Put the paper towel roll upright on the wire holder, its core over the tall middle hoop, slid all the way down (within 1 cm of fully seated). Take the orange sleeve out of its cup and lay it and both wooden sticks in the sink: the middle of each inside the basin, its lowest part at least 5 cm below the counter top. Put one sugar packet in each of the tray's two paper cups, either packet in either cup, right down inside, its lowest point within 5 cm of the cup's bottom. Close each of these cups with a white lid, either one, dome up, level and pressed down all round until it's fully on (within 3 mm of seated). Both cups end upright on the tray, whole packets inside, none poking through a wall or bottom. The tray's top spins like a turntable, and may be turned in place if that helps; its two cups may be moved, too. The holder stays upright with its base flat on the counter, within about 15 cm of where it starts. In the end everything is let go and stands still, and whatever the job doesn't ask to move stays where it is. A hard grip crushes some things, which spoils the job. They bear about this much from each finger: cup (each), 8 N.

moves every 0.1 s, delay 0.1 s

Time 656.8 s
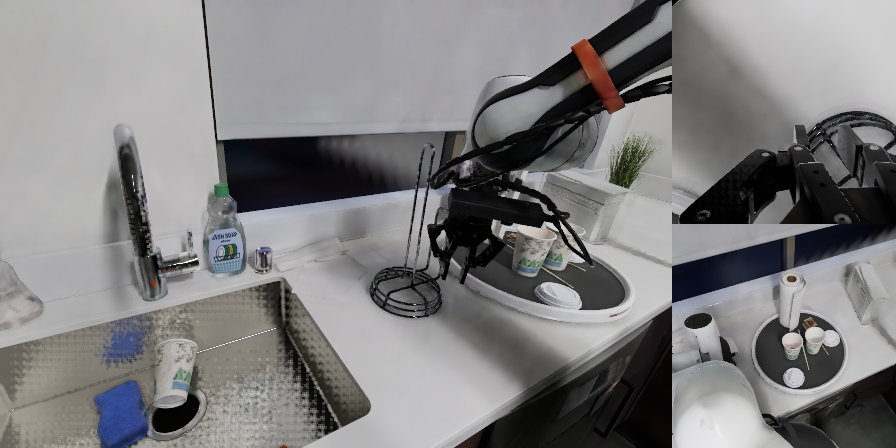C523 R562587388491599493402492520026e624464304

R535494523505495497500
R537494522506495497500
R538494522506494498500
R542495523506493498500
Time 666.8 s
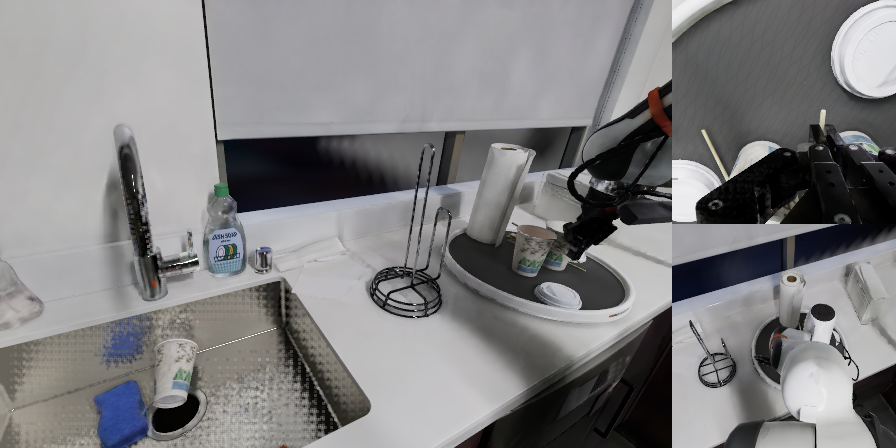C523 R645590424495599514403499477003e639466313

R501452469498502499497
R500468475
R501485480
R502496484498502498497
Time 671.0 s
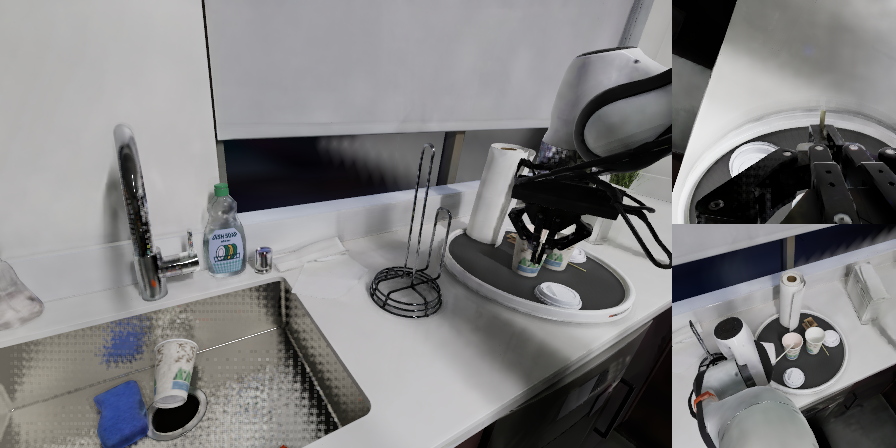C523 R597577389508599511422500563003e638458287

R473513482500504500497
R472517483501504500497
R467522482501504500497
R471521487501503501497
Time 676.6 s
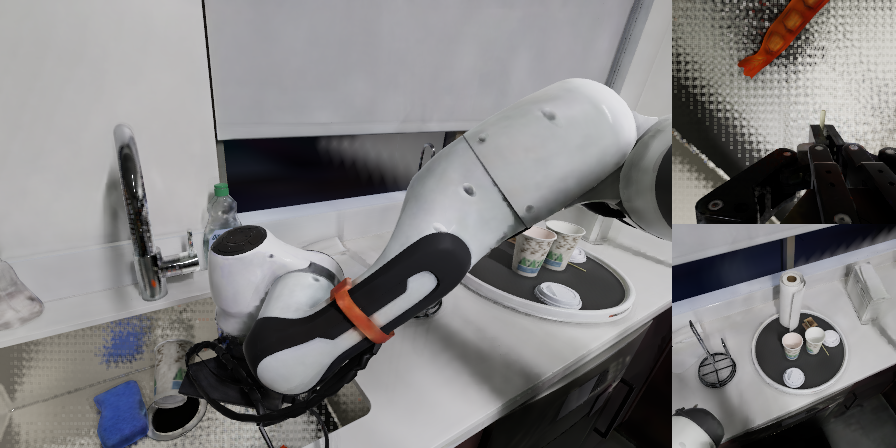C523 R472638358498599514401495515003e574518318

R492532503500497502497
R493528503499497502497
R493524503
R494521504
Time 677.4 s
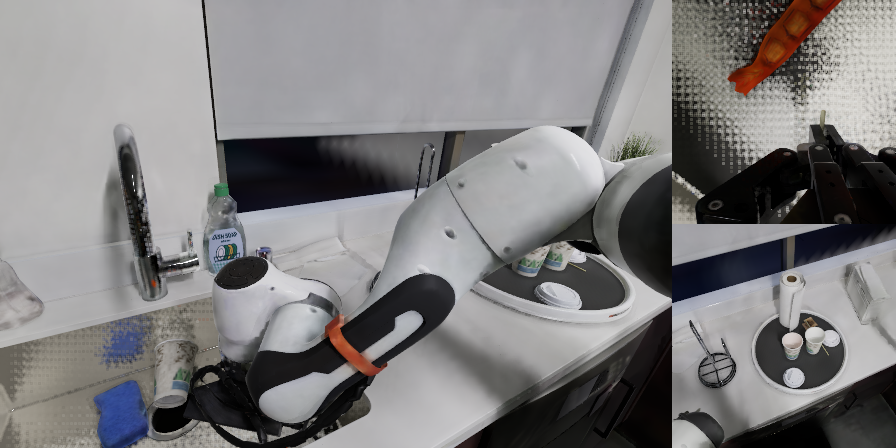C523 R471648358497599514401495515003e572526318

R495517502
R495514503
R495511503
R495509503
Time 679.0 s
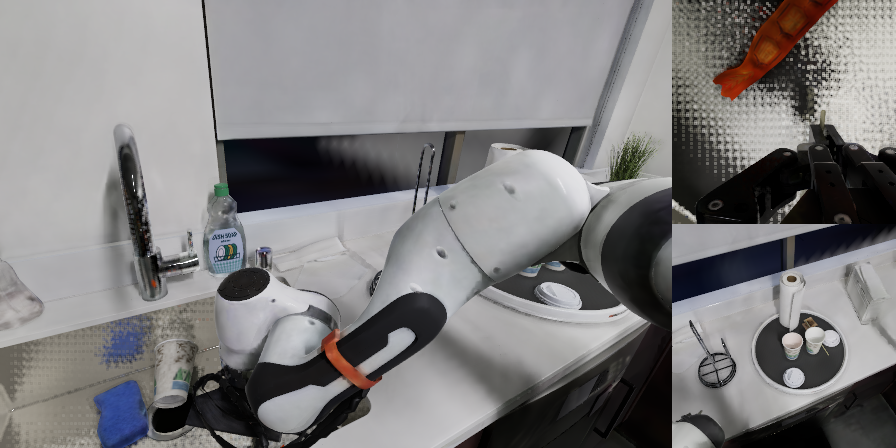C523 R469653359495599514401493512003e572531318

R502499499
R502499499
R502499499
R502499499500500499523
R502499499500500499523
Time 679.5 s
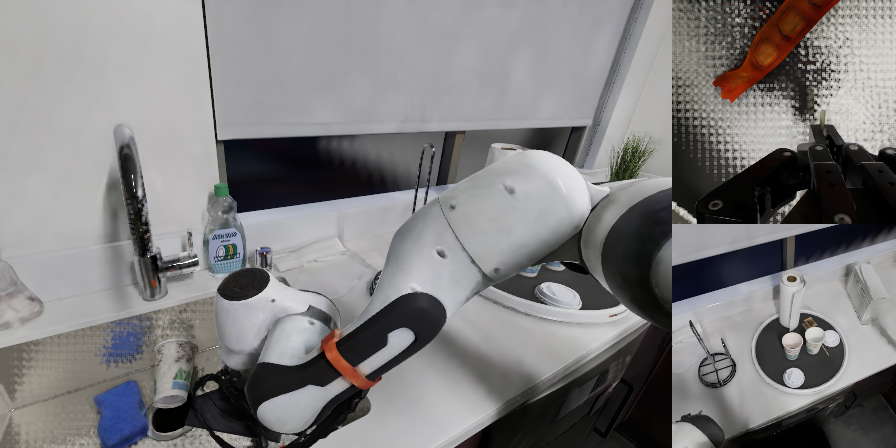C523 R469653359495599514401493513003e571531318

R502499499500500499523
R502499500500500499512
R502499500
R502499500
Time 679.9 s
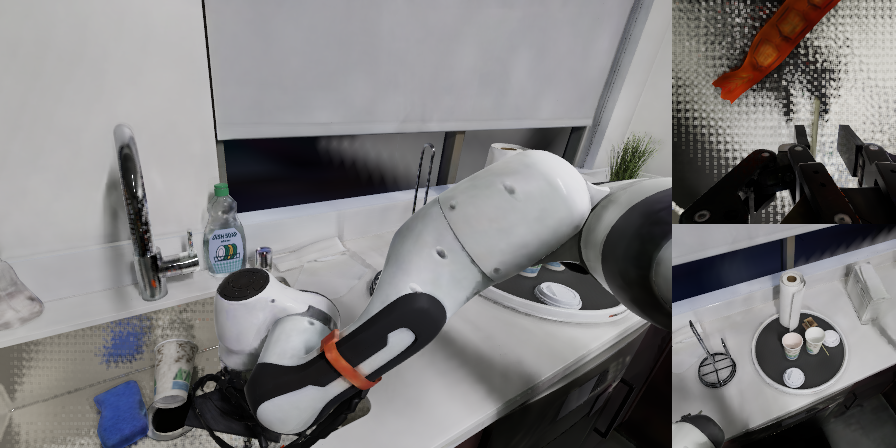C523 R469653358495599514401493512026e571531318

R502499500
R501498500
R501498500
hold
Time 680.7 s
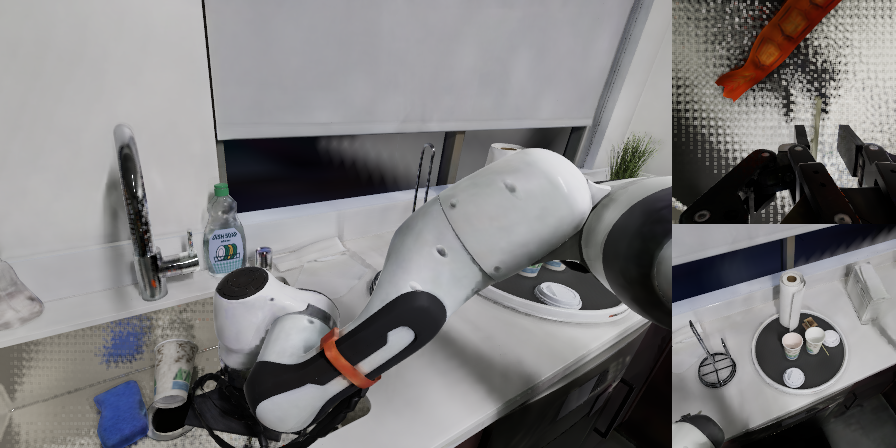C523 R470652358496599514401494513026e572529318

hold
R501476500
R501451500
R502428500
R504415499
R506412497
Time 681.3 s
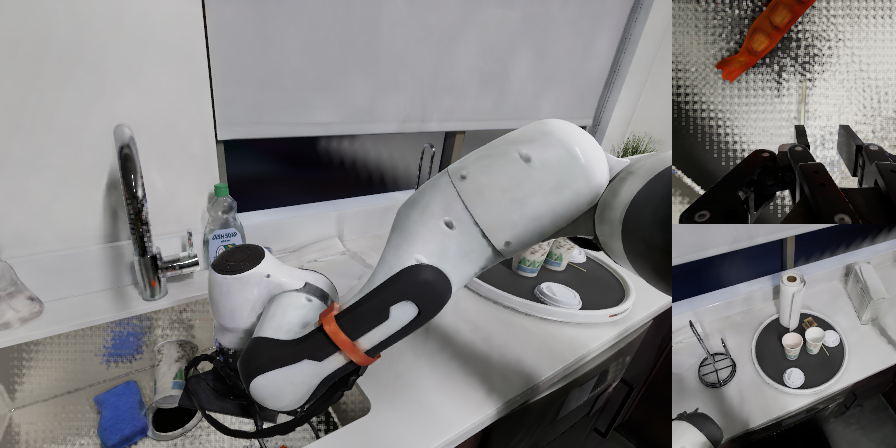C523 R468636360495599515401494513026e573520317

R508415496
R513421498
R516425501
R531434508500498500500
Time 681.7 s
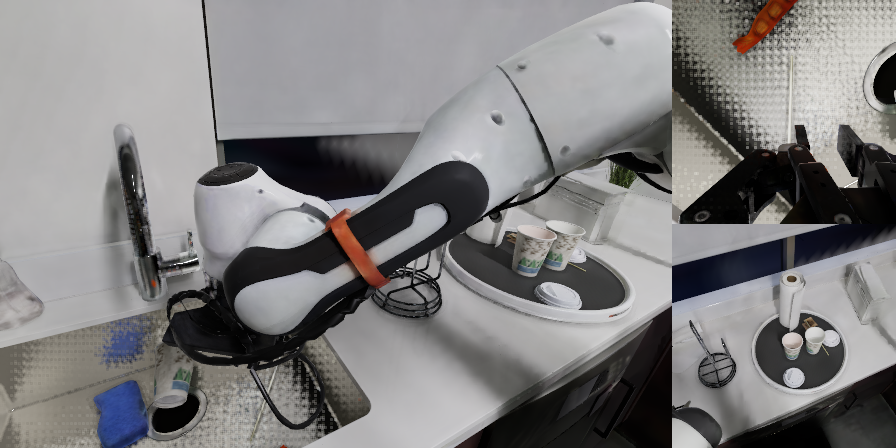C523 R469609359496599515401494513026e579503314

R544442514501496500500
R552461516502495500500
R555476516502495501500
R552486514502494502500
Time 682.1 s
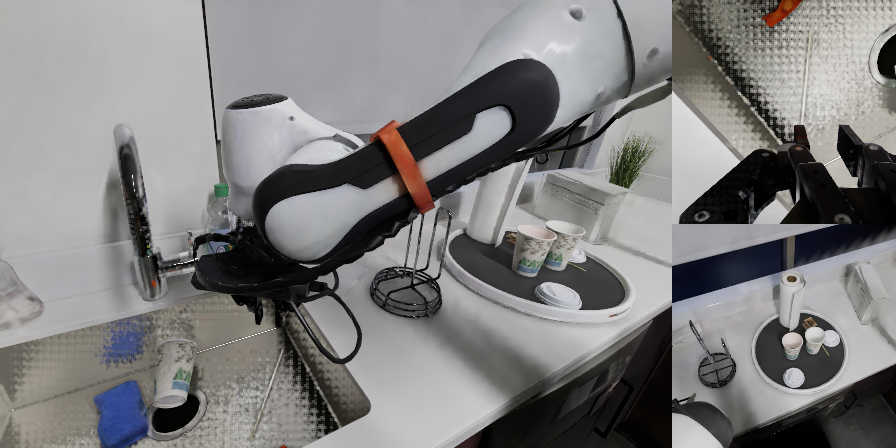C523 R480595364497599516400496509026e587490313

R538494509502495503500
R535496508502495503500
R534495510502495503500
R537494513503494503500
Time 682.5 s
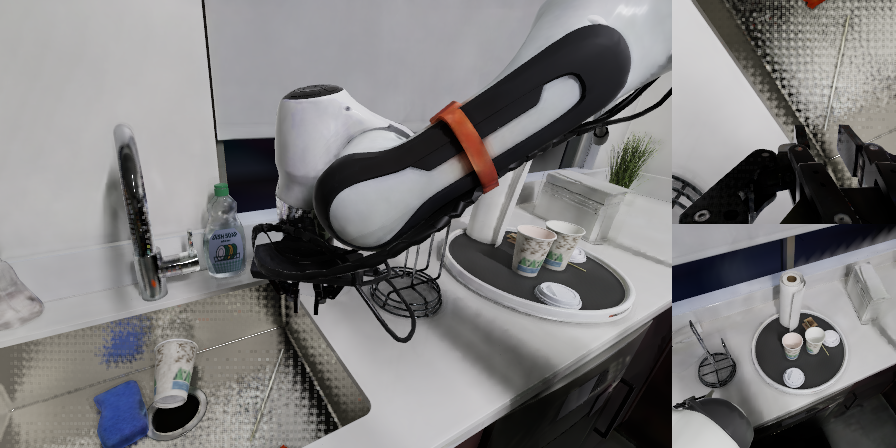C523 R495593368497598518400497503026e597480312

R531493512503495503500
R533492514503495503500
R535491514503495503500
R538490516504494504500
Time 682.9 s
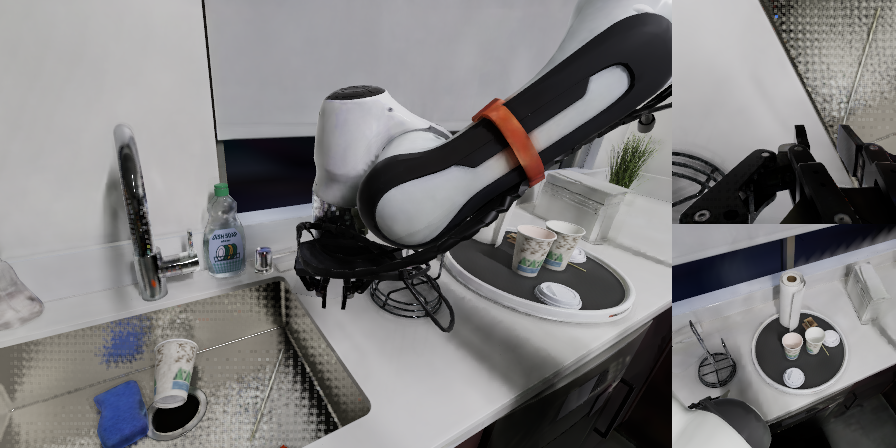C523 R507592372497598519400497499026e604475311

R531491514503495504500
R533490515503495504500
R534490515503495503500
R537490517504494503500
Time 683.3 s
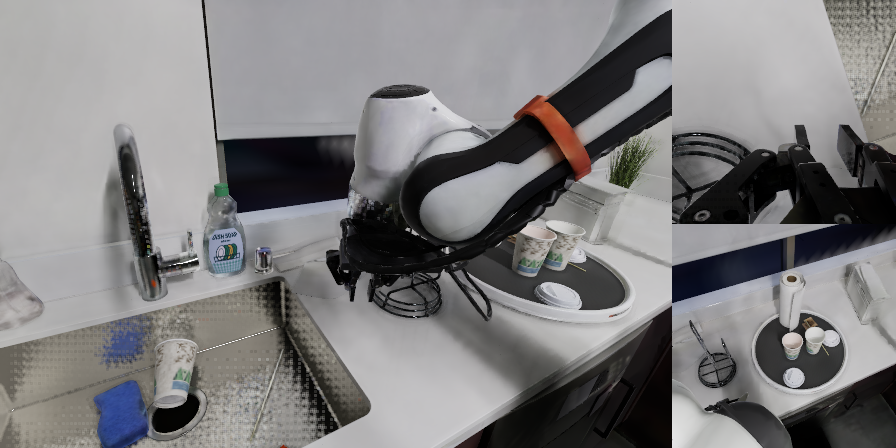C523 R518591376495598520400497494026e610470308

R529490515504495503500
R530490515504495504500
R532490515504495504500
R536489517504494504500
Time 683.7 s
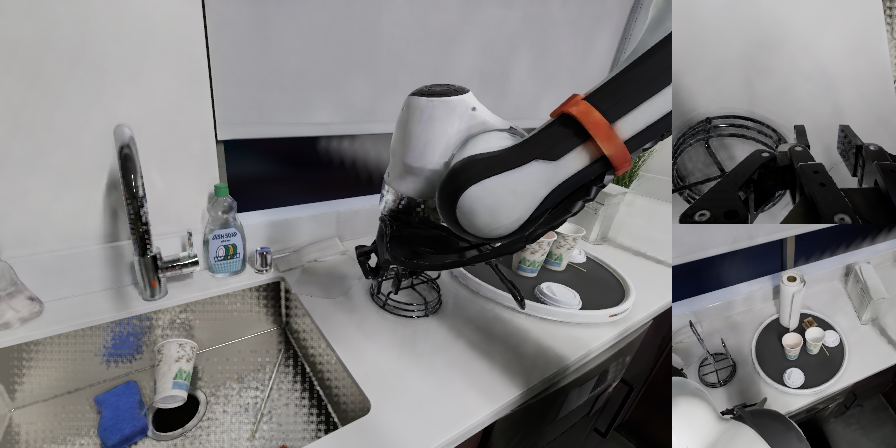C523 R529590380494597522401497490026e615467306

R530490515504495503500
R531489515504495503500
R531489515504495503500
R535490517504494504500
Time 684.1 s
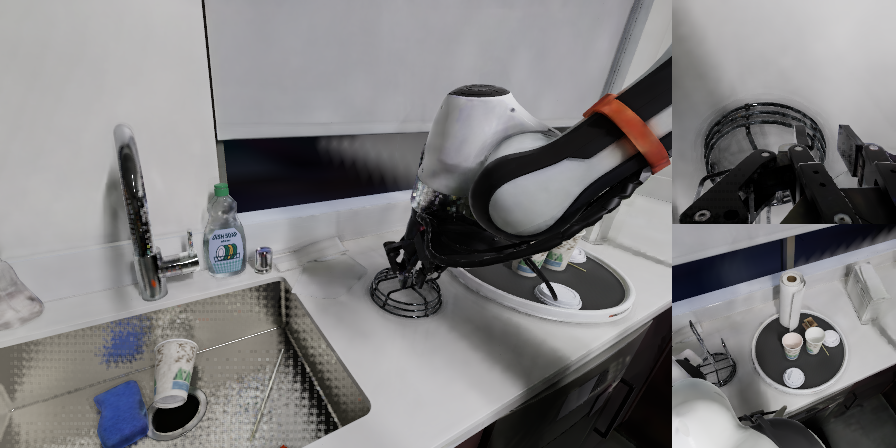C523 R540589384493597523401497485026e621464303

R529490516504495504500
R531490517505495503500
R531490517505495503500
R534490518505494503500
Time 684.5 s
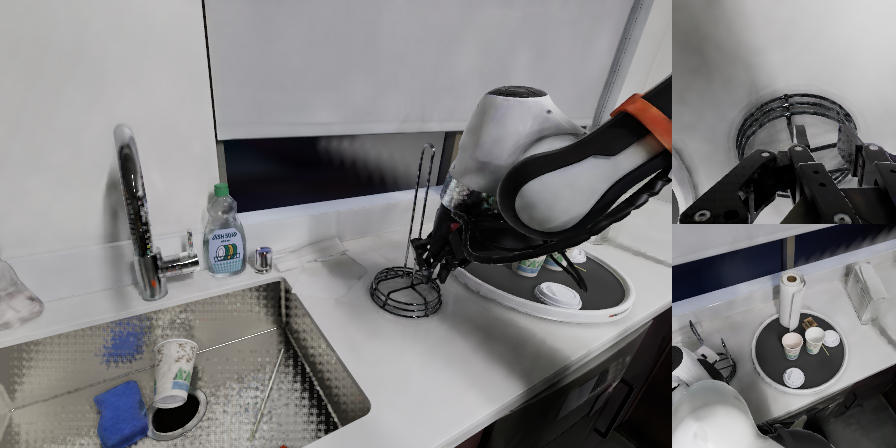C523 R553588388491597524402496480026e625462301

R528490517505495503500
R530490518505496503500
R531491518505496503500
R535491520505496503500
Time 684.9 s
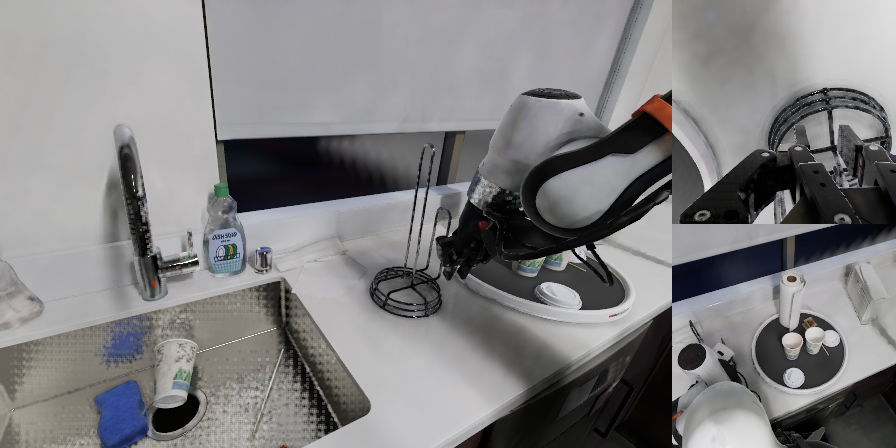C523 R565588392490596525403496476026e629461299

R529491518504497502500
R531491518504497502500
R531491519505497502500
R535491521505496502500
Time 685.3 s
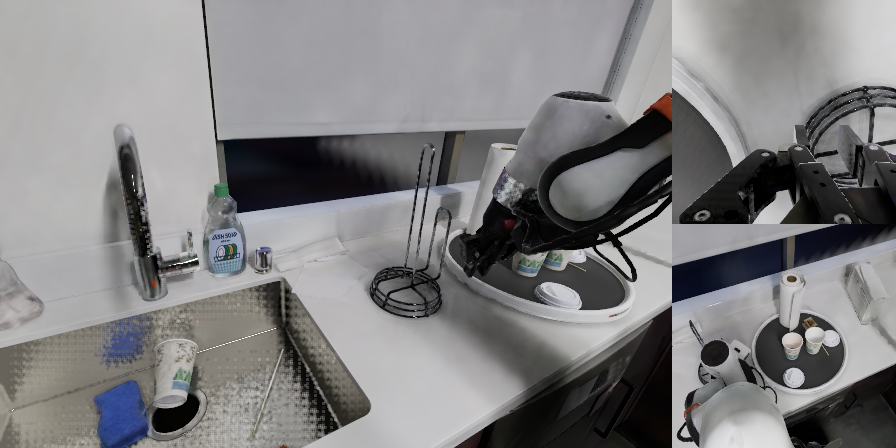C523 R575588396489596526404496474026e631460298

R529491519505497502500
R531492520505497502500
R532492521505497502500
R537493522505497501500
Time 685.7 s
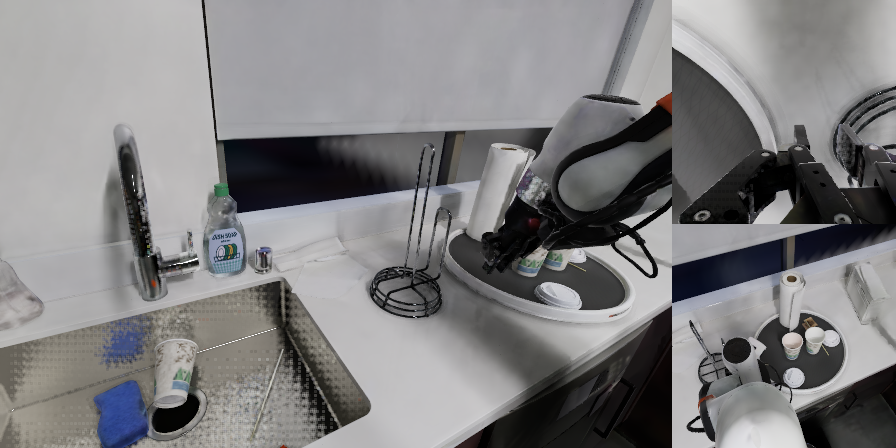C523 R588588400487596526405495471026e634460297

R531492520505497501500
R532492521506497501500
R533492522506497501500
R537493523506497501500
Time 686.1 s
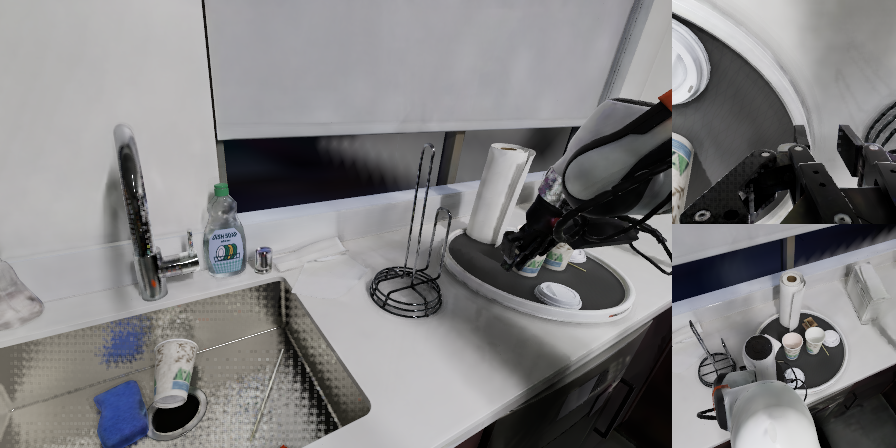C523 R599589404486595527405495468026e635460298

R532493521505497500500
R533494522505497500500
R534495524505497500500
R538495526505497500500
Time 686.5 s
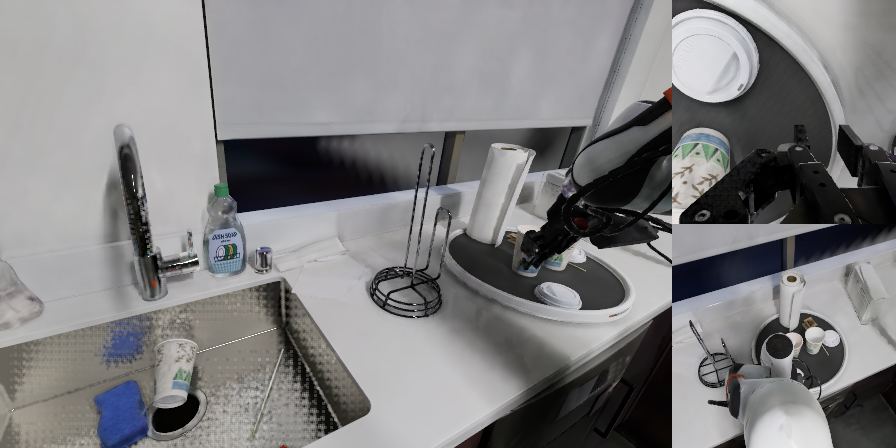C523 R610589407484595528406495466026e637460298

R533496526505498500500
R534496528505498499500
R535497531504497499500
R539499533504497499500
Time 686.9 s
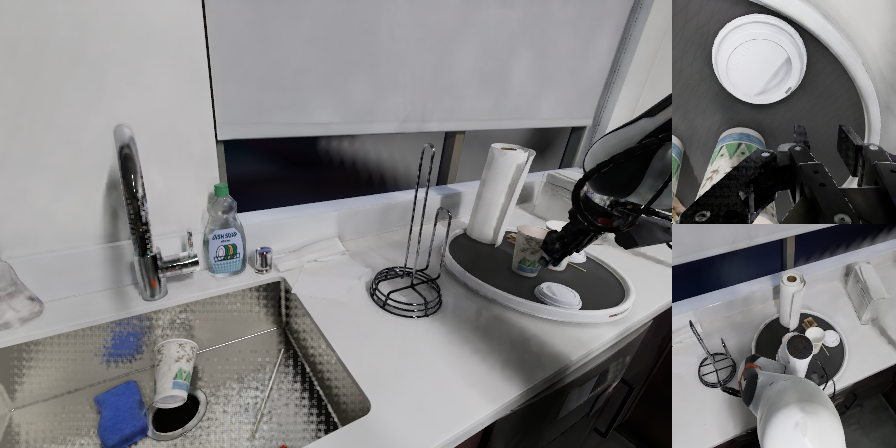C523 R622588410483594530407495463026e639460299

R534500532503497499500
R535502532503497499500
R537503533502497500500
R541504535502497500500
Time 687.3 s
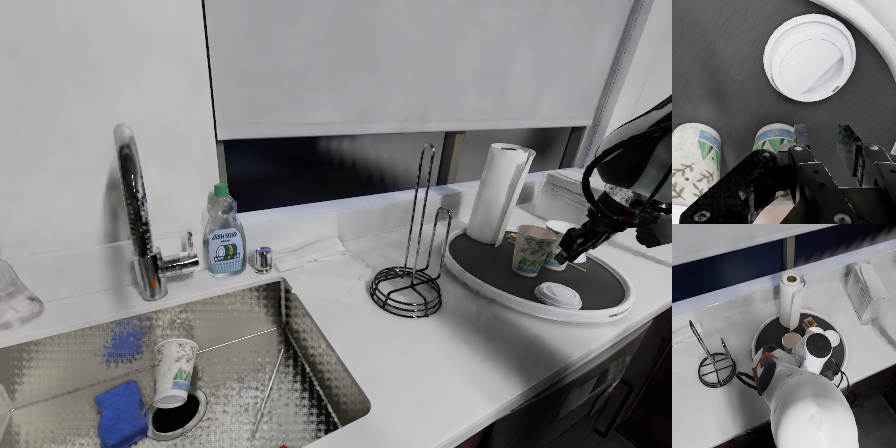C523 R633588414482593532408496461026e640461301

R536504533502498499500
R538504534502498499500
R538504534502497499500
R542504535502497499500
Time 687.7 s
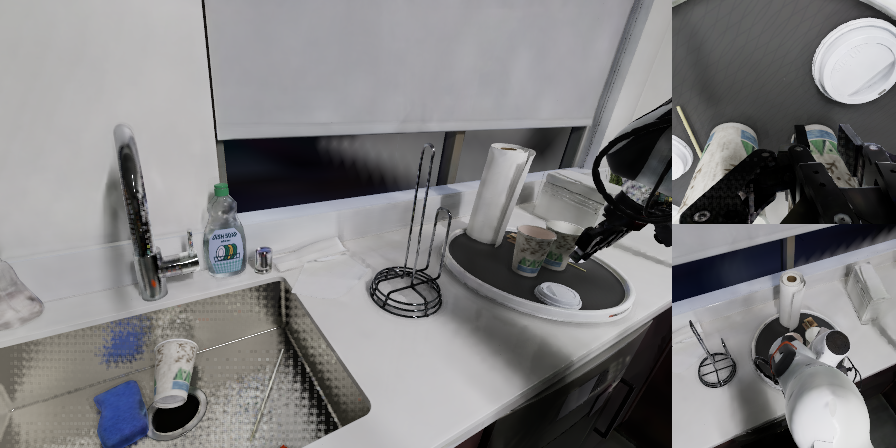C523 R644589418482593532409496459026e642462305

R537504532502497499500
R539505533502497499500
R541506534503497499500
R542506536503497499500
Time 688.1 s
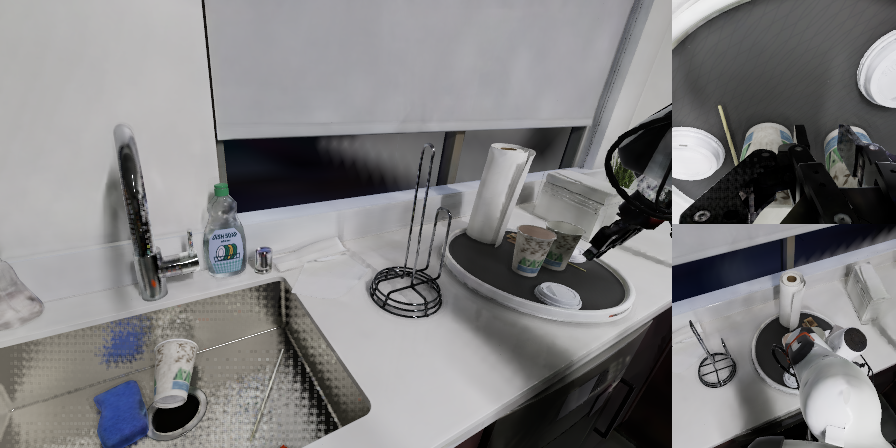C523 R655589423481592533410497456026e644464309

R539507534502497499500
R531510535
R523512536
R516513536
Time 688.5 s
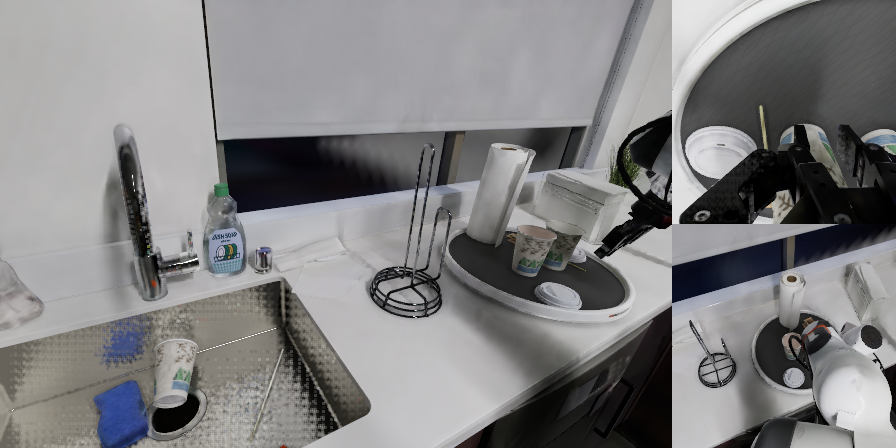C523 R664591428480592534411497454026e647466315

R513513534
R512511531
R512509528502499499500
R513508526
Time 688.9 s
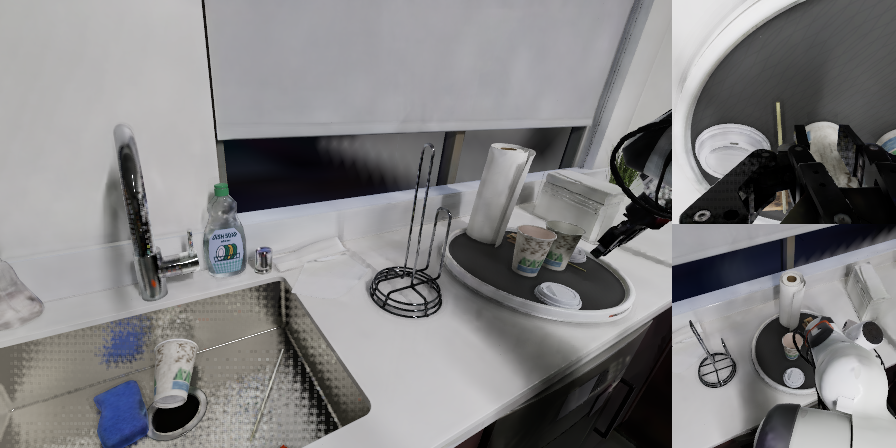C523 R666593433480592534411497454026e647469319

R512507524
R512507524
R510507523
R509506521
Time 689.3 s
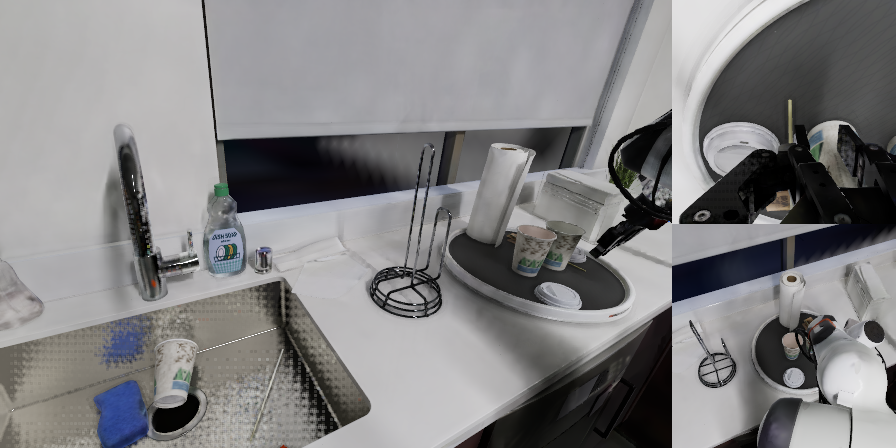C523 R668594435480592534411498454026e648470322

R507506519
R507505517
R506504516
R506503516
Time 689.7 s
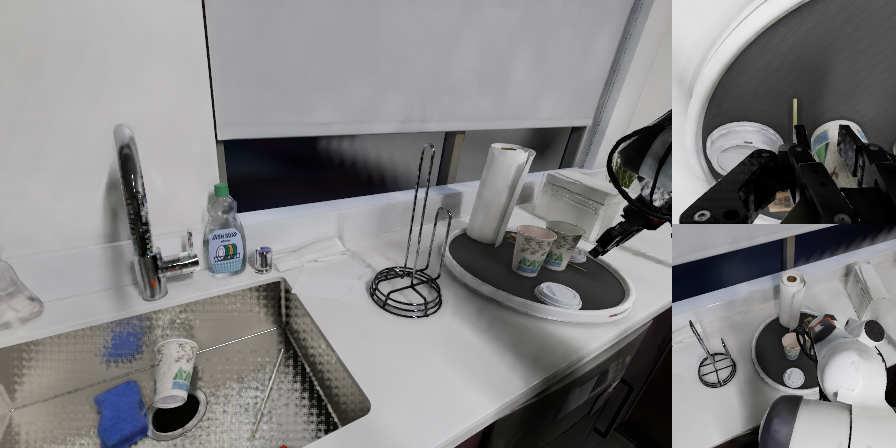C523 R668595436480592534411498454026e648471323

R506503516
R505504514
R503504511
R501503506
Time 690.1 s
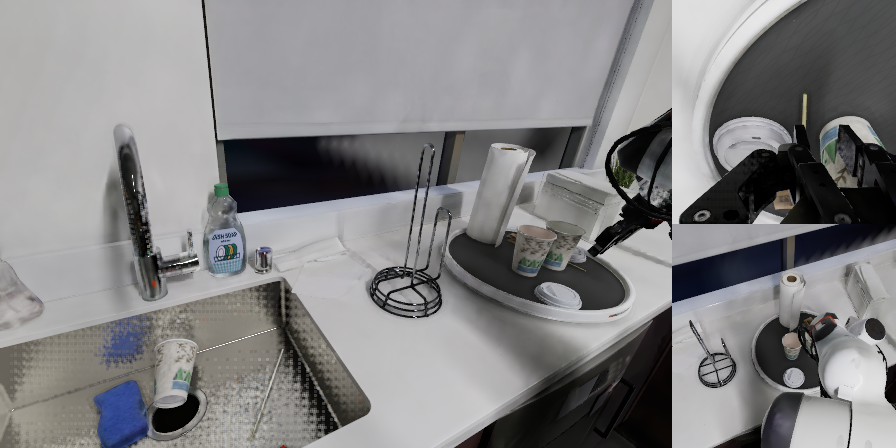C523 R670596439480592535412499453026e649473325

R500500502
R499498500
R499497498
R499497498
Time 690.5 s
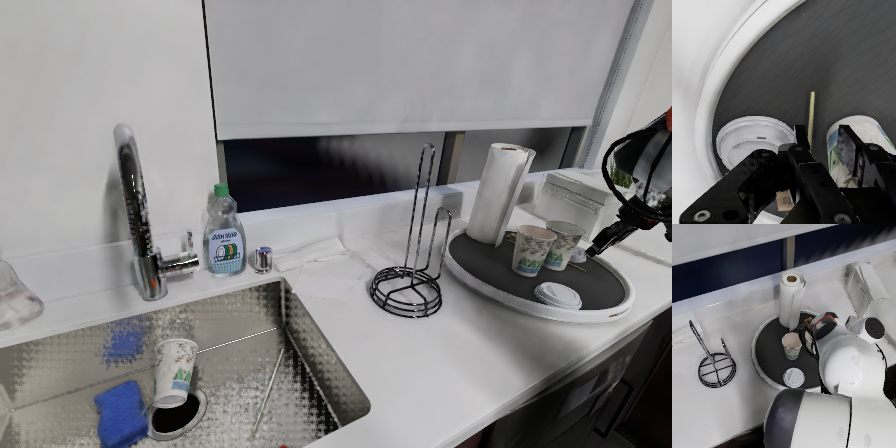C523 R670596440480592535412499453026e649474326

R499497497
R500497497
R500497497
R500497497
R499497497
R499497497
R499498497
R499499497
R499500496
R499501497
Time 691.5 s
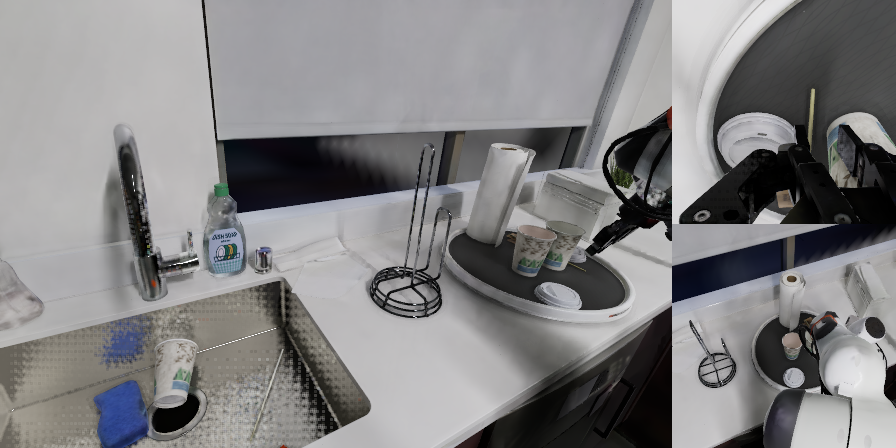C523 R670596440480592535412499453026e649473326

R499500498
R500500499
hold
hold
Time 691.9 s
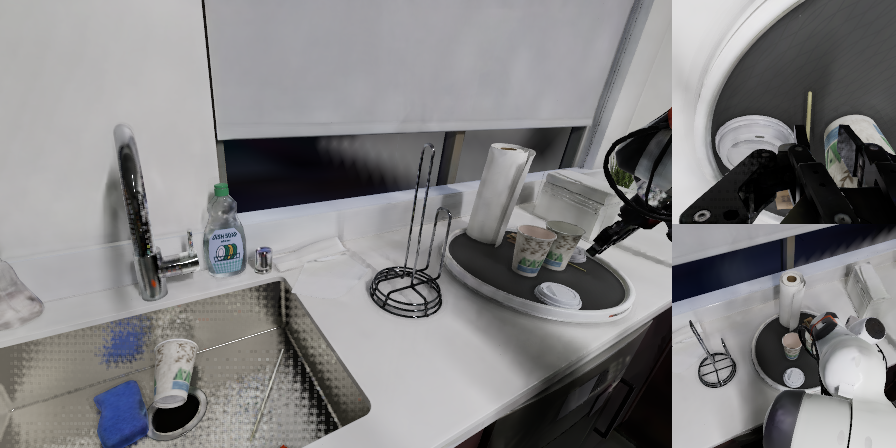C523 R670596440480592535412499453026e649473325

hold
R499510505500499500492
R497518508500499500492
R497525511500500500492
R499529513
R502528515
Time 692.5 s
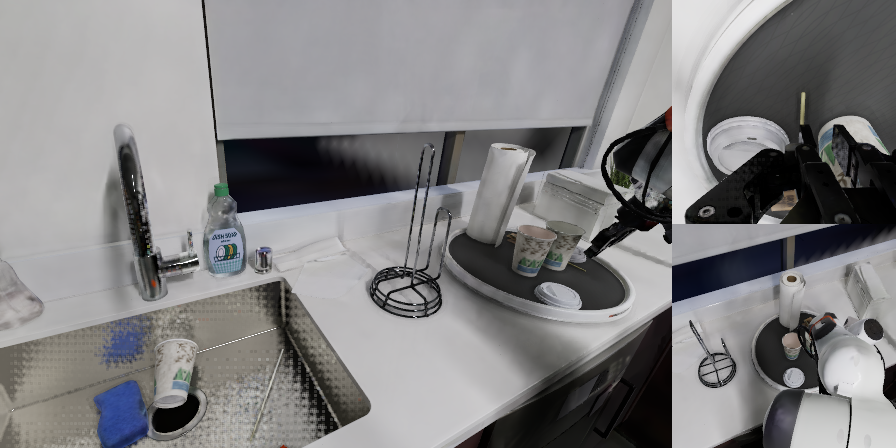C523 R667598439479592534412497453018e649474326

R505526516
R506522516
R507519516
R507517515
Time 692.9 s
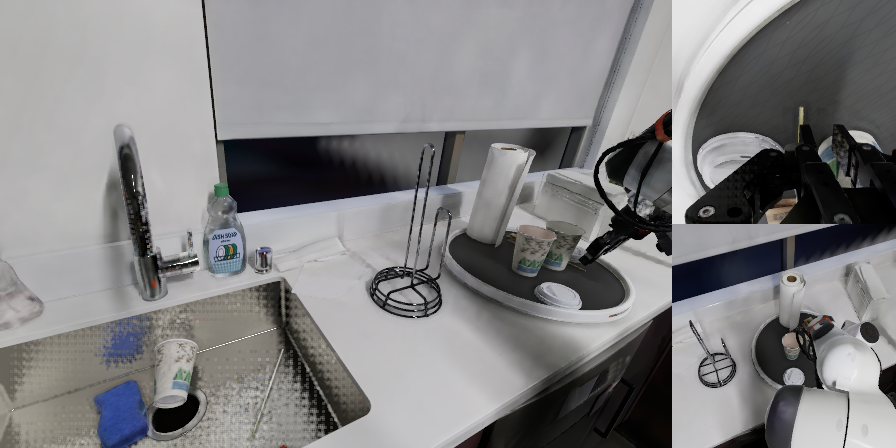C523 R667603440479592534412497453018e649476329

R506515514
R506514514
R506513513
R506512513
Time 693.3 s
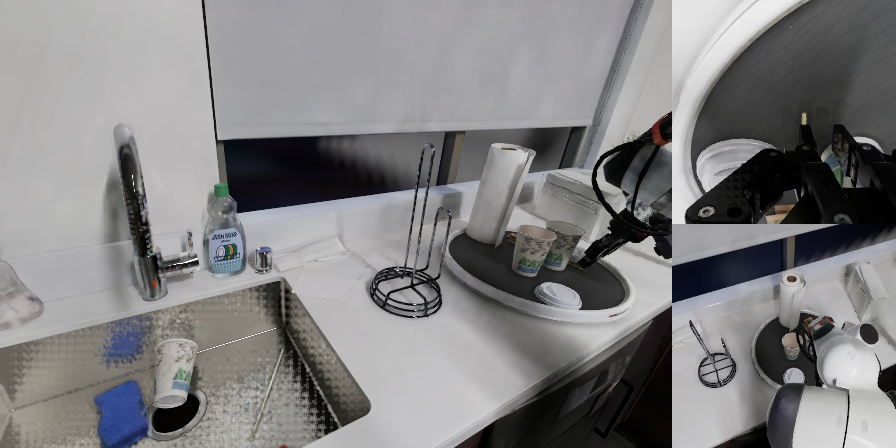C523 R667605440479592534412497453018e649477330

R506512513
R506512513
R506512513
R506512513
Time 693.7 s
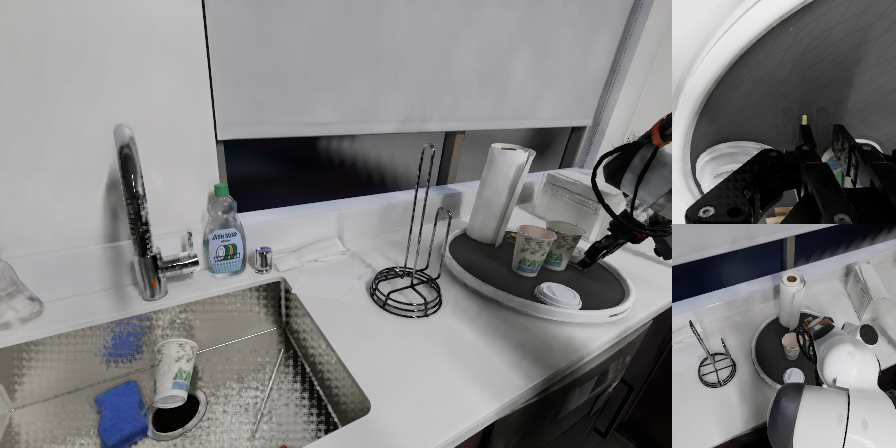C523 R667605440479592534412497453018e650477331

R506512513
R506511514
R505511512
R503508509
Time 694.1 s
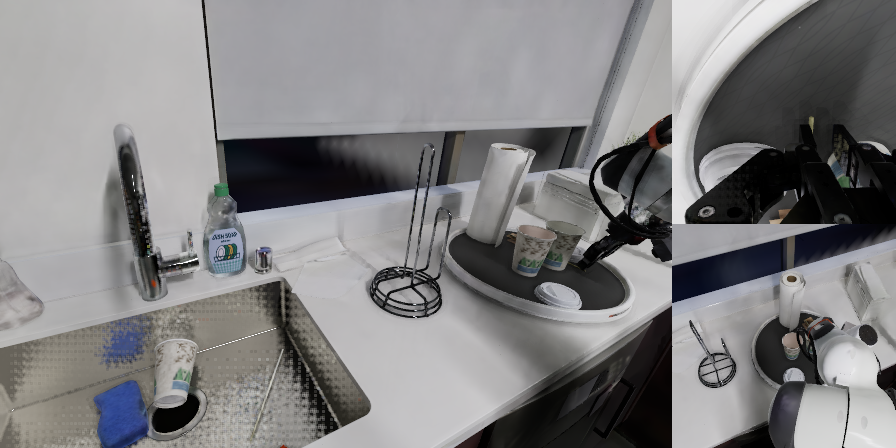C523 R668607442480592535412498453018e650479332

R501504505
hold
R499498499
R499498497
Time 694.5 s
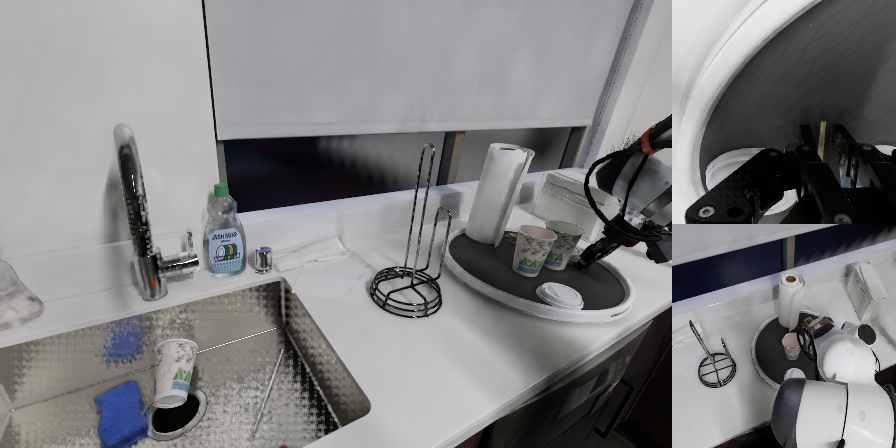C523 R668609444480592535412499453018e650481334

R499498497
R499498497
R499498497
R499498497
R499498497
R499498497
R499498497
R499498497
R499498497500500500482
R499498497500500500482
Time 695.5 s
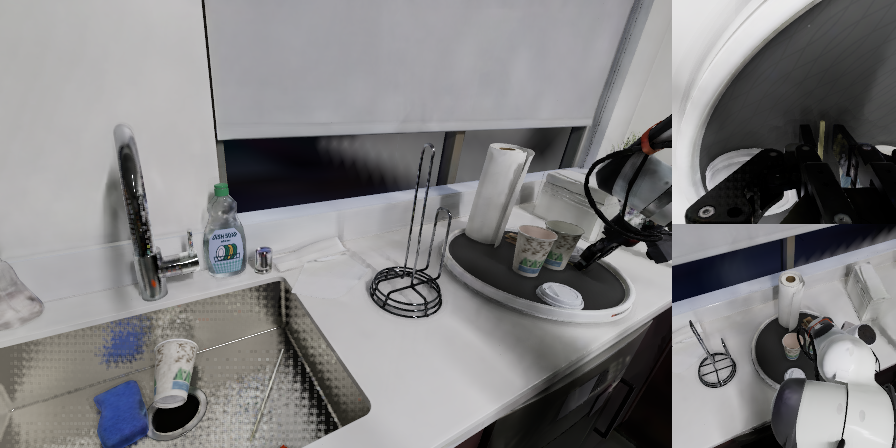C523 R668609444480592535412499453017e650481334

R499498497500500500482
R499499497
R500499499
hold
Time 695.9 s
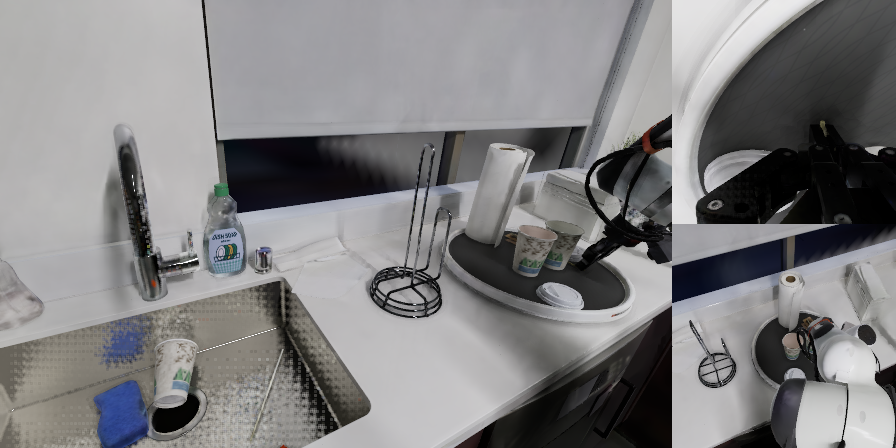C523 R668609443480592535412499453002e650480334

hold
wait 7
R507477497
R513454493
R517433484
